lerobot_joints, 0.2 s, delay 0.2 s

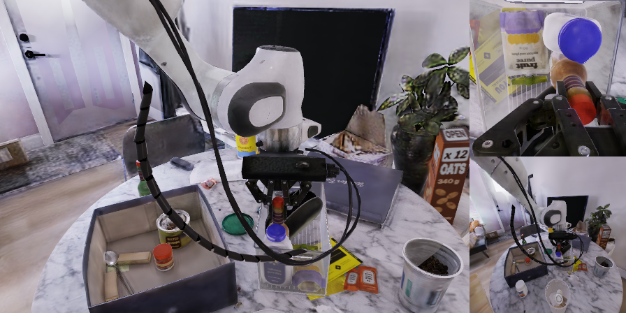R joints -5 32 -5 -108 5 142 -43, 626 -107 148, 0 0 -100, -49 87 0, 26. Camera 148 -410 589, 67 58 -47, 63 -77 -6
{"j1.pos": -4.8, "j2.pos": 32.3, "j3.pos": -5.3, "j4.pos": -108.3, "j5.pos": 5.1, "j6.pos": 142.2, "j7.pos": -43.2, "grip.pos": 30}

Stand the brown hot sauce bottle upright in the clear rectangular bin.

{"j1.pos": -4.5, "j2.pos": 32.1, "j3.pos": -5.5, "j4.pos": -108.7, "j5.pos": 5.0, "j6.pos": 142.4, "j7.pos": -42.6, "grip.pos": 57}
